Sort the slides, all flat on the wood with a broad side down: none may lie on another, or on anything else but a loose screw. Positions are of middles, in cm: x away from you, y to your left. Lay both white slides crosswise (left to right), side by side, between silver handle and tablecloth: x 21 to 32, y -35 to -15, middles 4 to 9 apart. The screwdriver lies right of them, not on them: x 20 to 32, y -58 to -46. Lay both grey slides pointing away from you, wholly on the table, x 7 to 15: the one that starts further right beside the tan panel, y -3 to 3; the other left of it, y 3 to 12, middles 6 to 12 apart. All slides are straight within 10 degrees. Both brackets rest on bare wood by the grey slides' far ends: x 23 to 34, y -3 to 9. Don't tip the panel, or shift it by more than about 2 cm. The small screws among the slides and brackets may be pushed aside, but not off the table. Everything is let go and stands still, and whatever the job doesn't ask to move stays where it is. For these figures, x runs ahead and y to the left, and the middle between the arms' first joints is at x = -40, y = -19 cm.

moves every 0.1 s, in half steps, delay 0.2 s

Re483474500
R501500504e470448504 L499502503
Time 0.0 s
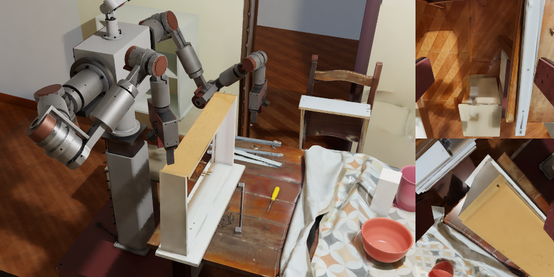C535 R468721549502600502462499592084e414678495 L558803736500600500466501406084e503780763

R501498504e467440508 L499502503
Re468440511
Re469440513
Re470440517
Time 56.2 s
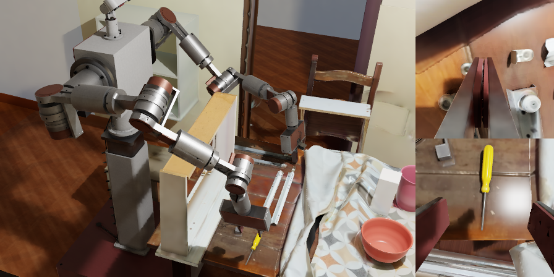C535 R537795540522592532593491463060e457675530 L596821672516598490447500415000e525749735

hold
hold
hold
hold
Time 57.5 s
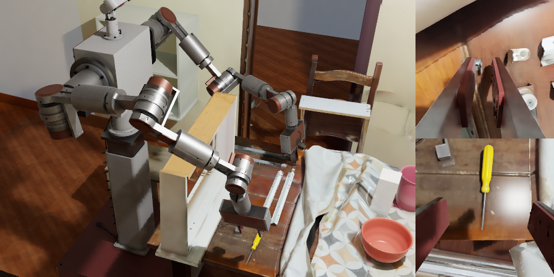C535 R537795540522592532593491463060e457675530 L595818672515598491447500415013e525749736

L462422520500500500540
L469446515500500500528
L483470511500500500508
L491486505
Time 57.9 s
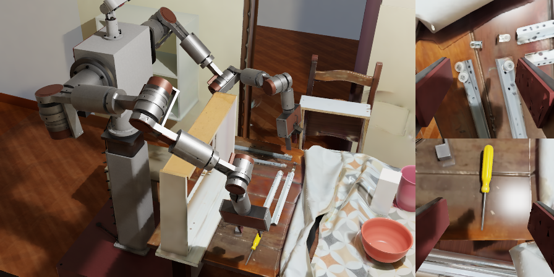C535 R537795540522592532593491463060e457675530 L590800674516598490447500415055e526749740

hold
hold
hold
hold
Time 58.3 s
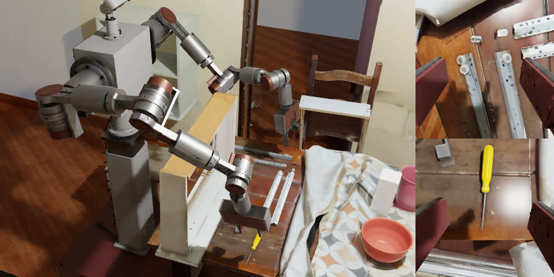C535 R537795540522592532593491463060e457675530 L589797675516598490447500415060e526750741

hold
hold
hold
hold
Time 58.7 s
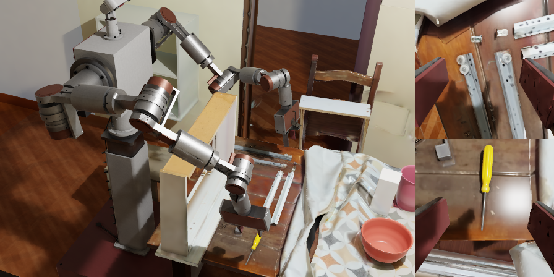C535 R537795540522592532593491463060e457675530 L589797675516598490447500415060e526750741

hold
hold
hold
hold
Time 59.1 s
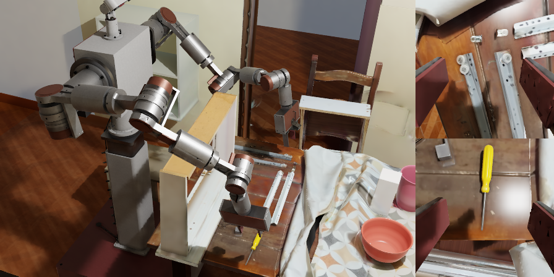C535 R537795540522592532593491463060e457675530 L589797675516598490447500415060e526750741

hold
hold
hold
hold
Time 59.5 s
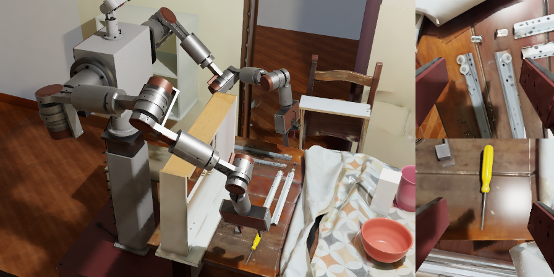C535 R537795540522592532593491463060e457675530 L589797675516598490447500415060e526750741

done
